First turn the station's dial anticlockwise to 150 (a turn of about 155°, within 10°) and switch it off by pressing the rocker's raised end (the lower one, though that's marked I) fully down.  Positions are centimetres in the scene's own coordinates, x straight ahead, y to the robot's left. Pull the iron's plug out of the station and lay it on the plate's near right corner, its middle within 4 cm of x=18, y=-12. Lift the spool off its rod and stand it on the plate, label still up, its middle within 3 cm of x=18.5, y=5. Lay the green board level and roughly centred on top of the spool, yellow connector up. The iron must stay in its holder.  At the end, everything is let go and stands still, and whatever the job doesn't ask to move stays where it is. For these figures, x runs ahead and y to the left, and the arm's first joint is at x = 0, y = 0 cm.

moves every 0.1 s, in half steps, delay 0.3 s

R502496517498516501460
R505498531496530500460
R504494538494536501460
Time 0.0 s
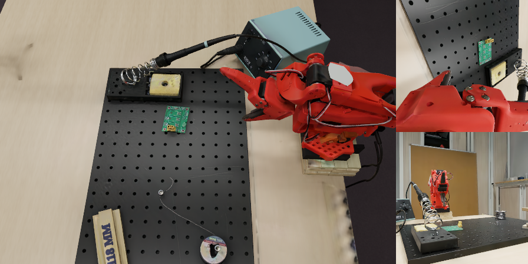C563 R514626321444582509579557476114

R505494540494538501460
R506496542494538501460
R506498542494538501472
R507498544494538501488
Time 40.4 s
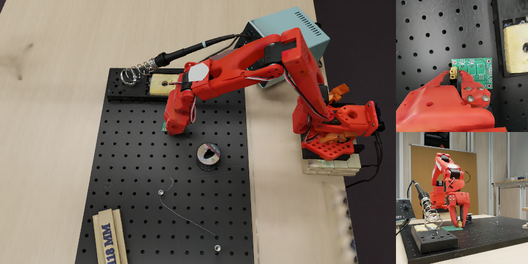C563 R484642324474596503481498402009

R504494500
R502482499
R502468499
R500460500
R494468501
R494484501
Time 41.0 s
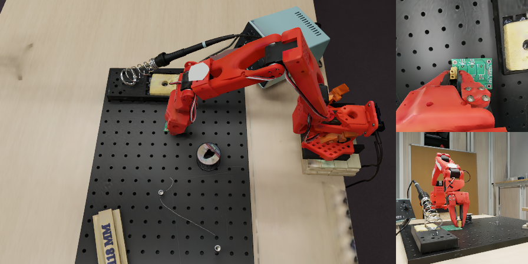C563 R486641324478598503481498402009

R497494499
R496492500
R496494500
R496494500
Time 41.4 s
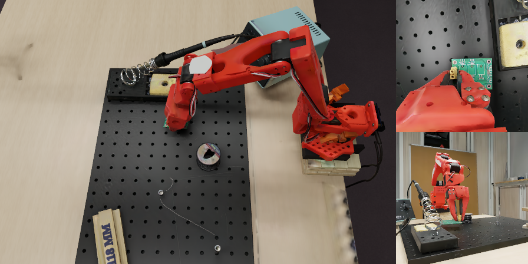C563 R485637324477597503481498402009

R497494499
hold
hold
hold
hold
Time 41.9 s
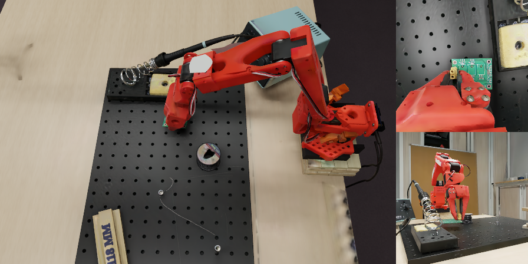C563 R485637324476597503481498402009

R516482478500490500492
R532462458500482500492
R545470444500474500492
R549490438501470497492
R537500458500478496492
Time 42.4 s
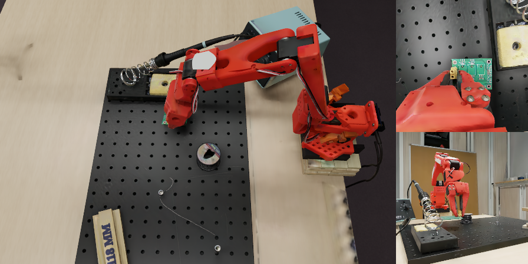C563 R487632322474596502485498401009

R530502462500478500492
R532506458500476500492
R530508459501476497492
R524510469501480497492
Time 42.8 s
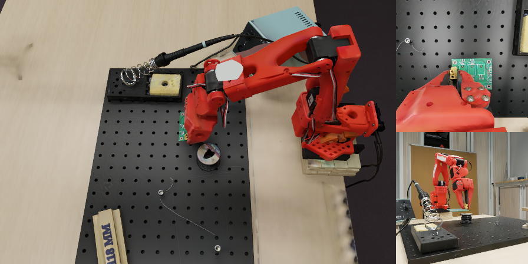C563 R494630312475597498500498400009

R521510475500484500492
R520510478500486500492
R517510482501488497492
R513508486501490497492
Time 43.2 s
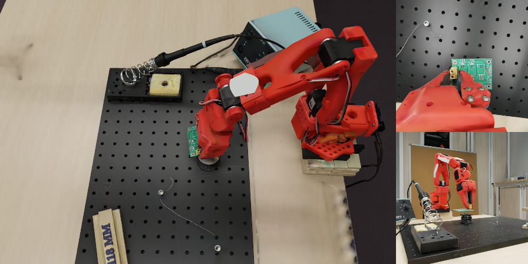C563 R499631306475597495513498401009

R511510490500492500492
R509514491500492500492
R510518493501494497492
R509518491501494497492
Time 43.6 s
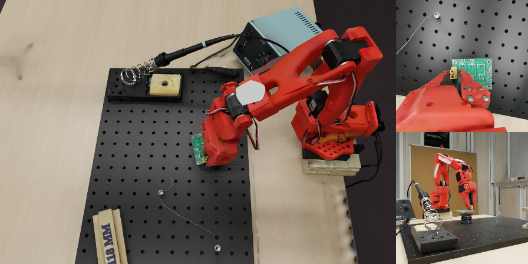C563 R501632303475597494518498402009

R511512494501494497492
R510508497
R506506499
R505506497
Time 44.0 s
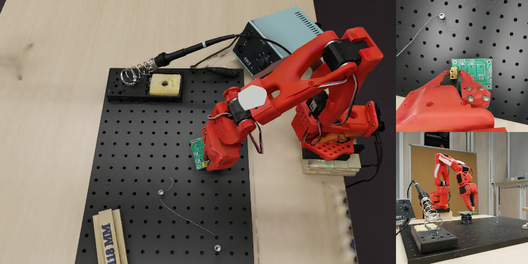C563 R501633302474596493521498402009

R505506497
R505504497
R504504500
R502504499
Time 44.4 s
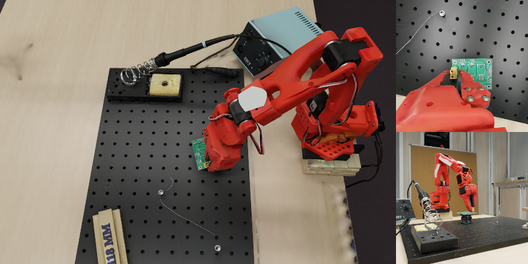C563 R501634302474596492521498402009

R502502499
hold
R503500501501500497514
R504500498501498497508
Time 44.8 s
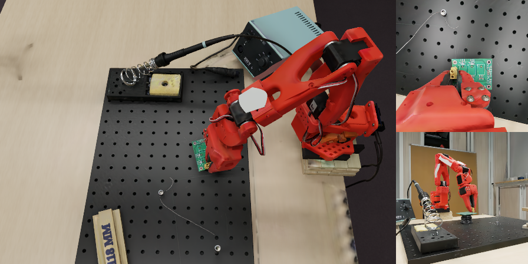C563 R501634302474596493522498402009

R503492496500498500508
R504486498
R509470500500498500511
R509456500501498502510
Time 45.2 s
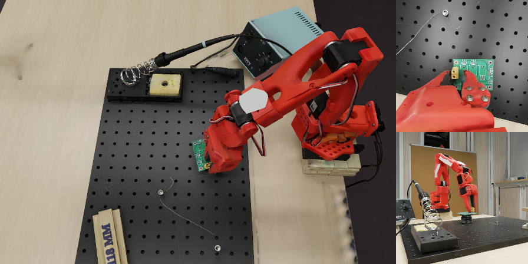C563 R502634301475596492523498403016

R509438500497498511519
R508426503492500520514
R501450502495500516509
R497480499497500508500
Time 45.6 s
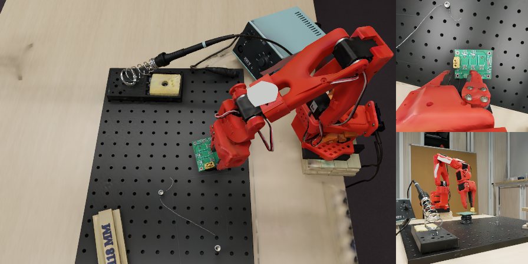C563 R505627302477597493524499403030

R496492497
R497494499
R497496499
R497496499
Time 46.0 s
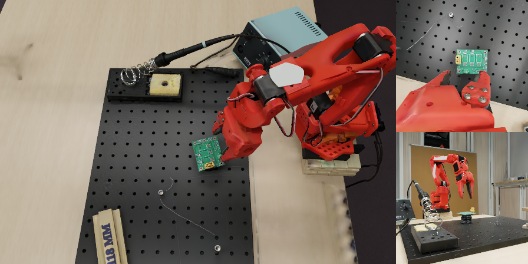C563 R506621302470595490524498403038

R497496499
hold
hold
hold
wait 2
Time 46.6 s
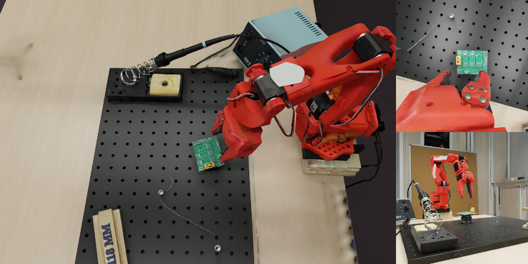C563 R506621302470595490525498403038

hold
hold
hold
hold
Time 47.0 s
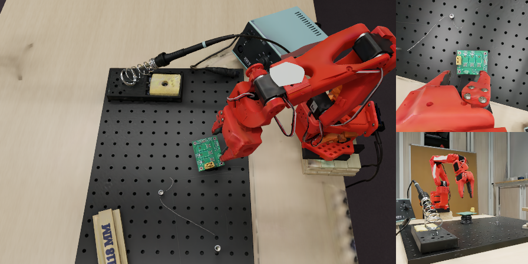C563 R506621302470595490525498403038

hold
hold
hold
hold
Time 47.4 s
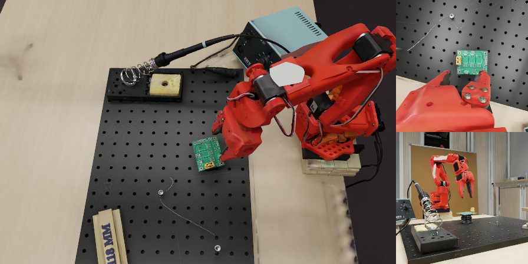C563 R506621302470595490525498403038

hold
hold
hold
hold
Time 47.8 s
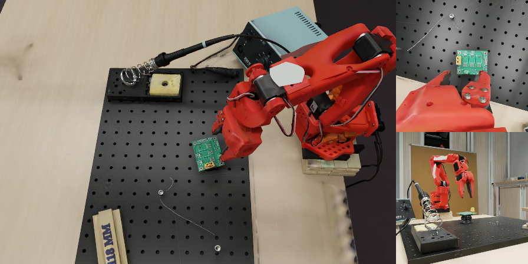C563 R506621302470595490525498403038

done
